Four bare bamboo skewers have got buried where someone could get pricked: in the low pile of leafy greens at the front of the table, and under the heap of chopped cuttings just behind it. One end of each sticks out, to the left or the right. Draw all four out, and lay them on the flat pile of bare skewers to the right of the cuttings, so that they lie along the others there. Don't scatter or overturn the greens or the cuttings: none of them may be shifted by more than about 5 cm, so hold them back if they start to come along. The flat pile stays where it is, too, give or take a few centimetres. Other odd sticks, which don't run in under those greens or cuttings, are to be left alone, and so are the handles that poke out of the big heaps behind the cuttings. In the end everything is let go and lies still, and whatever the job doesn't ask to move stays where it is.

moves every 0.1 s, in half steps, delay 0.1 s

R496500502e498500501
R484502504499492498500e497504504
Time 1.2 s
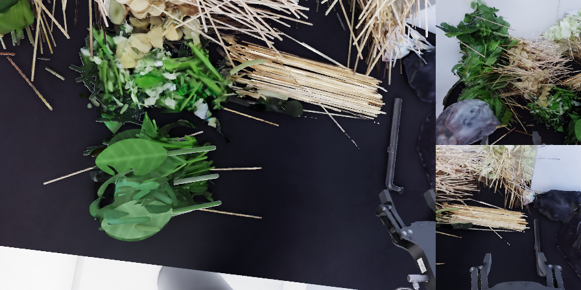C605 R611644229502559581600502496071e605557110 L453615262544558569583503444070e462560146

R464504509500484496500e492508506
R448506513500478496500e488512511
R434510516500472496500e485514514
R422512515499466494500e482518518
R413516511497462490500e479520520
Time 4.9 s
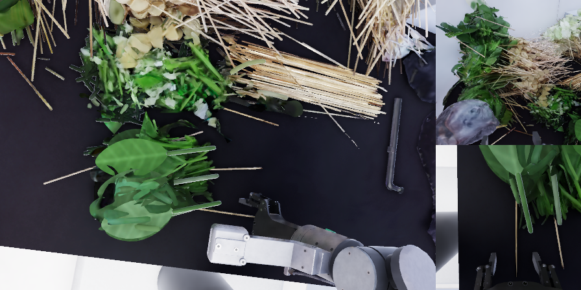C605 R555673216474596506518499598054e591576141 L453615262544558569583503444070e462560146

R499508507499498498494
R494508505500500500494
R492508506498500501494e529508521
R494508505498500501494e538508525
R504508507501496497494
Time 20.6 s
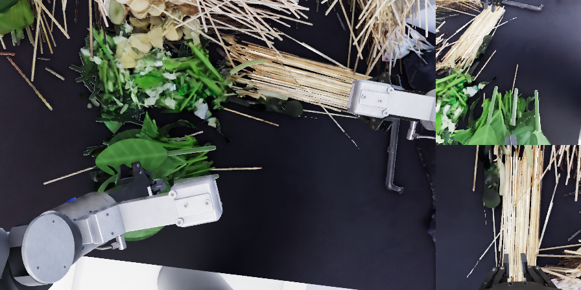C605 R601668265478596517516486598017e623573180 L522662234556582515525500403000e469568155

R401512434490488503500
R401510434492488502500
R401510434492488502500
R403512433490488503500
R404512437490488503500
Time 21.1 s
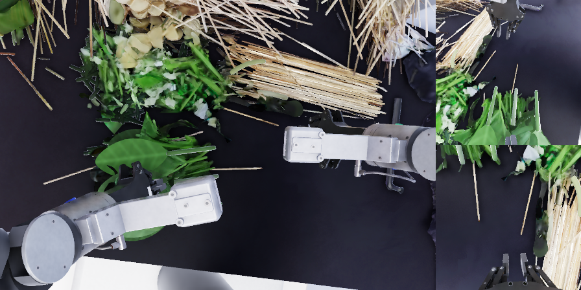C605 R578671249476597507506495600017e617577173 L522662234556582515525500403000e469568155

R407512442493488504500
R423514456495490503500
R441516469496494502500
R466512486
R481508494
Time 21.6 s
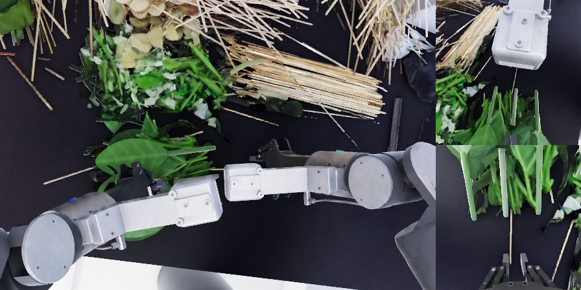C605 R560674238474597500499500600017e610578172 L522662234556582515525500403000e469568155

R495504498e506498511
R496502500e510498511
R505500504
R503500505
hold
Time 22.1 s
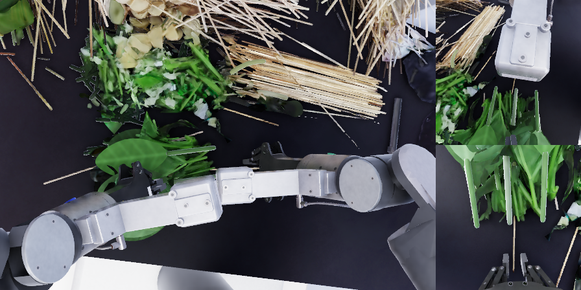C605 R559675237474597499498500600017e610578172 L522662234556582515525500403000e469568155

hold
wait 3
R495502498
R490504498
R490504498
R491504500
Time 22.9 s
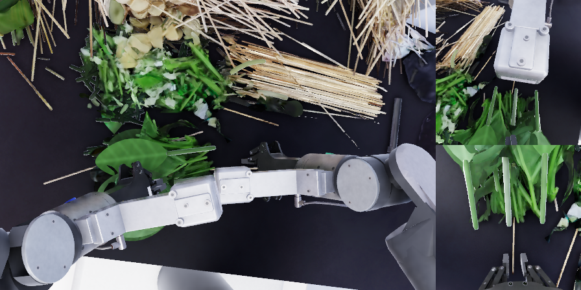C605 R558676237474597499498500600017e610578173 L522662234556582515525500403000e469568155

R491504500
R488504499
R488506499e502498512
R488506499e503498514
R496506502
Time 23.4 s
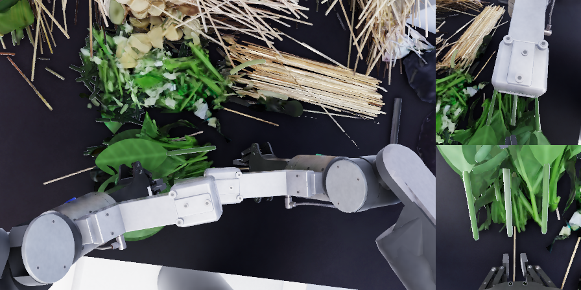C605 R555677237474596500499500600017e609578174 L522662234556582515525500403000e469568155

R500508500
R498510501
R497508499
R497504499
R498504501
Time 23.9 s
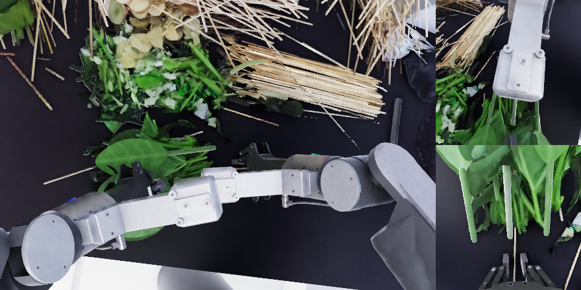C605 R555679237474597500498500600017e608578175 L522662234556582515525500403000e469568155

R498506501
R498504501
R500500500
R500500500
hold
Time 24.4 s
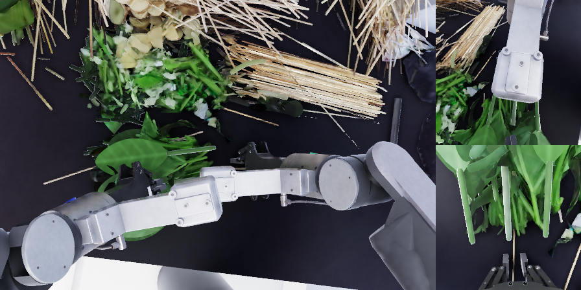C605 R554680237474597500498500600017e608578176 L522662234556582515525500403000e469568155

hold
R500502500500500500495
R500504500500500500495
R499504498500500500494
R501504497500500500495
R501506497500500500495
R501506497500500500495
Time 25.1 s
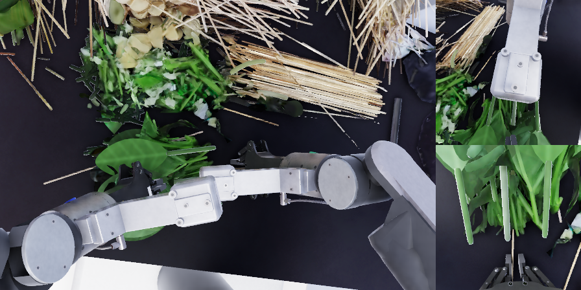C605 R554680238474597500498499600008e608578176 L522662234556582515525500403000e469568155

R500504496498500501495
R501502497e508498507
Re508498507
R505502502
hold
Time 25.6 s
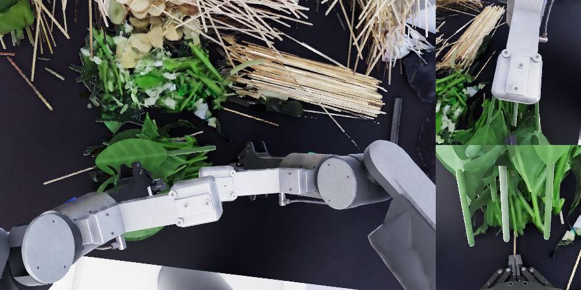C605 R554680237473596500498500600001e608578177 L522662234556582515525500403000e469568155

hold
L499504498
L498508496
L498508496
L499508498
L500508500
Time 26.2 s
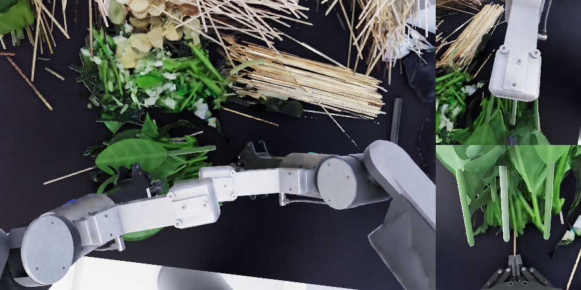C605 R554680237473596500498500600001e608578177 L522664233556582514525500403000e469568155

L500510500
L500500500
L500500500
hold
hold
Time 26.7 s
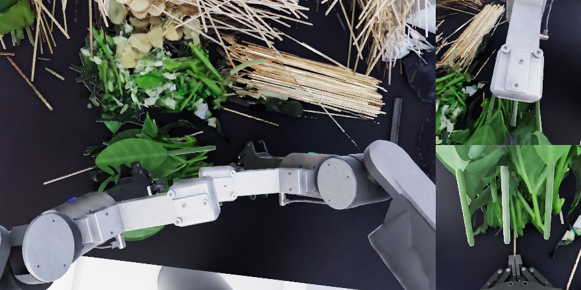C605 R554680237473596500498500600001e608578177 L522664234556581515525500403000e469568155

hold
R511500499501502497500
R518496500
R539496498503502496500
R555496498505502497500
R571498497506500499500
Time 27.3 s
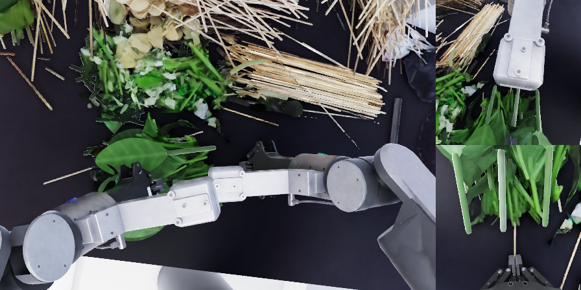C605 R560680238476597502499498600001e612577175 L522664233556582515525500403000e469568155

R573498498506500499500
R558500499
R555500498503502501500
R563498499
R575500497
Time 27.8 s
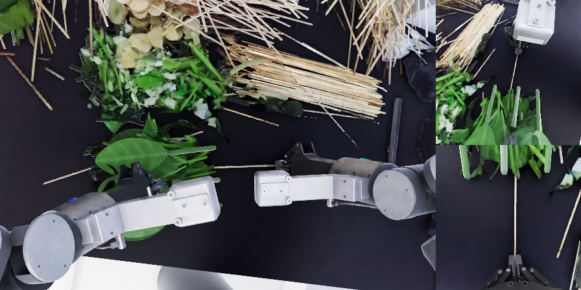C605 R576679238477597506499493600001e621576170 L522664233556582514525500403000e469568155

R567500499
R555500498
R545500499
R536500500
R530500501
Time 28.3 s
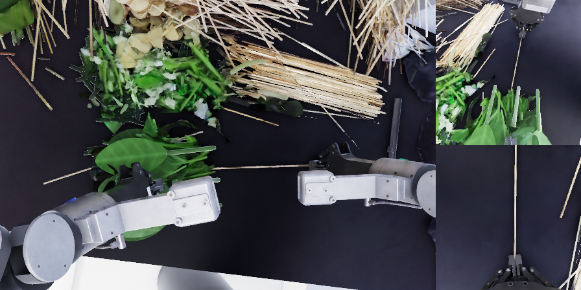C605 R590680237477597506499493600001e628573168 L522664233556582515525500403000e469568155

R519498502
R514498502
R513498503
R513498503
R513498503
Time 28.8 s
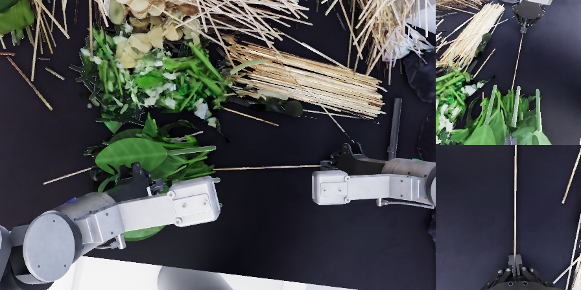C605 R595680237477597506499493600001e631572168 L522664233556582515525500403000e469568155

R510498502
R511498503
R508498503
R505498502
hold
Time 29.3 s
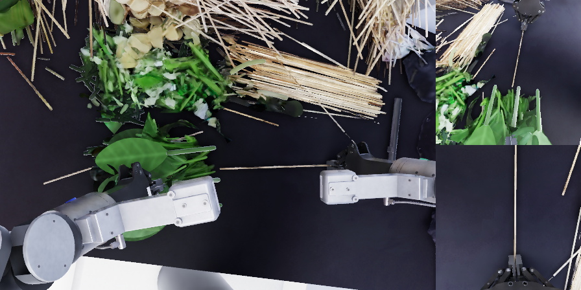C605 R598680237477597506499493600001e632572168 L522664233556582515525500403000e469568155

hold
hold
hold
hold
hold
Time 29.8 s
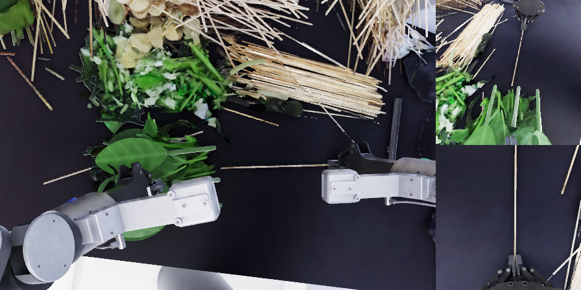C605 R598679238477597506499493600001e632572168 L522664233556582515525500403000e469568155

hold
R505492506 L501488502
R511484512501504502500 L503476505
R524468524504510503500 L511466526496494497500
R535456534503514501500 L520462544492490497500
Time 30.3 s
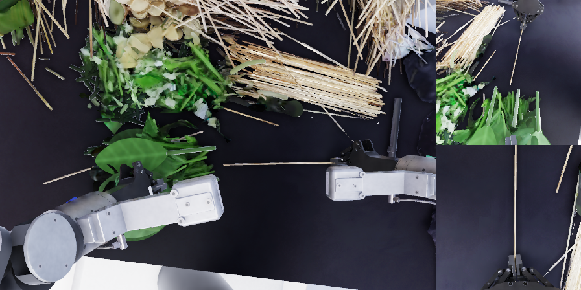C605 R600677239476597507501493600001e633571168 L522662234555582514526499403000e470569156

R536460544503514501500 L539470575488484495500
R532464558505512502500 L550482593485478492500
R525476570506512499500 L557492601483476493500
R521488579508512498500 L559496602481476494500
R510494585508510498500 L556506591480476492500
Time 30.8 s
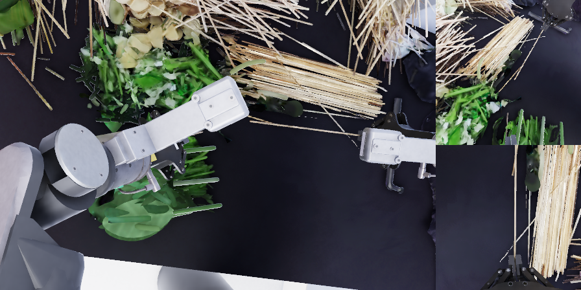C605 R607669252477596514513489599001e635570172 L531659252555583511543483411000e478575169

R509498583508510498500 L548514576480474492500
R504510570508508498500 L533530551483476493500e529506564
R504522552506506499500 L525538535486480494500e517502554
R500532527 L513540516488488499500
R498536510 L513530511493492499500
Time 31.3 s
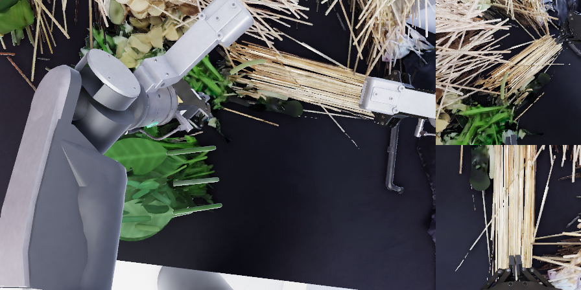C605 R610672269479595522519482597001e629570184 L539666265557582509559468426000e487579185

R496526500 L511518508
R497514499 L506510508
R498506501 L505500506e488498511
L505496506e486498507
hold
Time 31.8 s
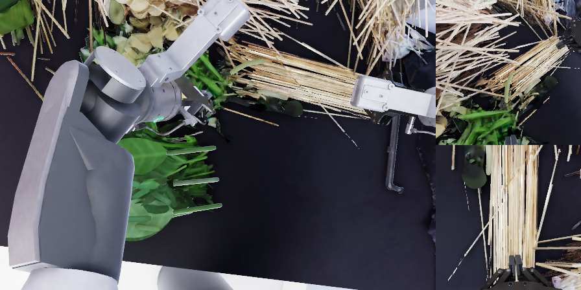C605 R610677269479595521520483596001e626570187 L541670266557582509561465428000e489579189

L502496504
hold
hold
hold
hold
R498500501500500500511
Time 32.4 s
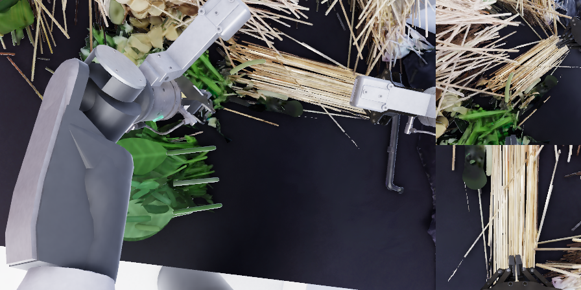C605 R610677269479595521520483597001e626570187 L541670267557582509560466428000e488578190

R498500501500500500511
R500500500500500500508
hold
hold
hold
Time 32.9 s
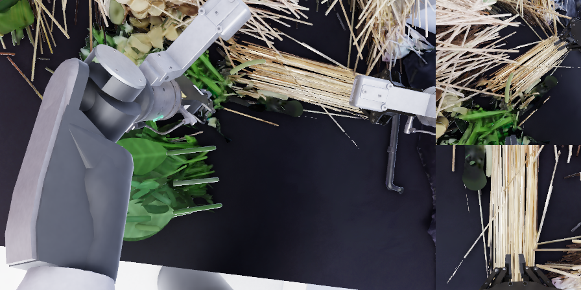C605 R609677270479595521519483597011e626570187 L541670267557582509560466428000e488578190

hold
R500490500
R500478500
R492464493
R486454489496502502500
R456464476493502504507
R432478468491502505507
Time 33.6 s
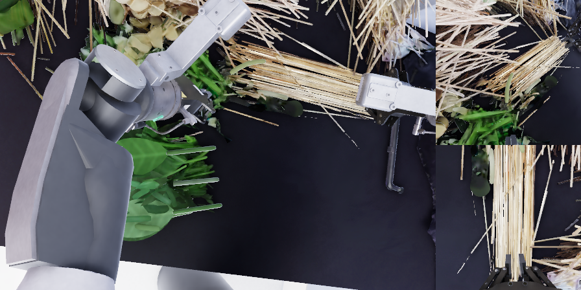C605 R607669268479596520520484597012e628570183 L541670267557582509560466428000e488578190

R406494454488502504505
R397502449487502505500
R390508449486502507500
R395510453487502505500
R399516469491502505500
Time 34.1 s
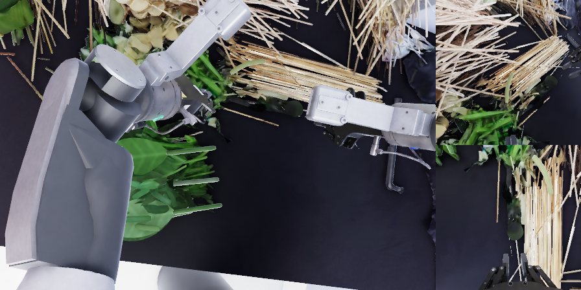C605 R585668257477597510524496597018e622574180 L541670267557582509560466428000e488578190

R405522486494500505500
R431524497
R450520508
R471512508
R482506505
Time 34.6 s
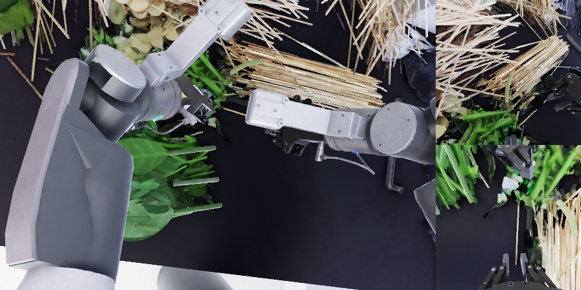C605 R567674255475597506524500597018e611576183 L541670267557582509560466428000e488578190

R495502503
hold
hold
hold
R496504502500502500500
R497508504
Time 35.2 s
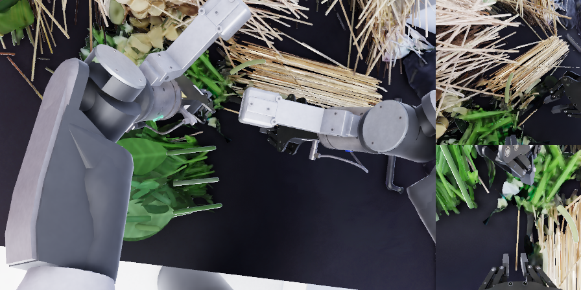C605 R566674256475597506525500597018e610575184 L541670267557582509560466428000e488578190

R499510503
R499510503500504500500
R499510503
R498510501
R499506503
